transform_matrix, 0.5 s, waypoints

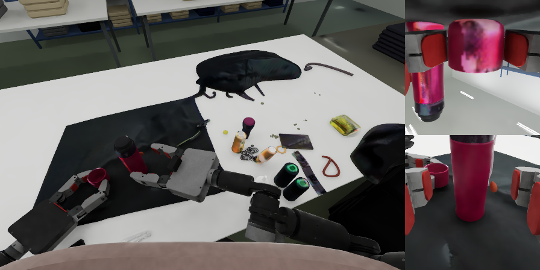R 388 201 131, 38 86 -35, 92 -40 0, 106. L 367 396 39, 87 -45 -19, 46 89 -1, 42. Base. Camera 80 -2 684, 61 0 -79, 0 -100 0
right matrix: 0.138 0.916 0.377 0.388 0.317 -0.401 0.859 0.201 0.938 0.001 -0.346 0.131; gripper: 0.106
left matrix: -0.175 0.459 0.871 0.367 0.085 0.888 -0.451 0.396 -0.981 -0.005 -0.194 0.039; gripper: 0.042
base: 0.000 0.000 0.000

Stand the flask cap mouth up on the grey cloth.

right matrix: 0.139 0.916 0.377 0.388 0.317 -0.402 0.859 0.201 0.938 0.000 -0.346 0.131
left matrix: -0.178 0.460 0.870 0.367 0.086 0.888 -0.452 0.396 -0.980 -0.005 -0.198 0.034; gripper: 0.020
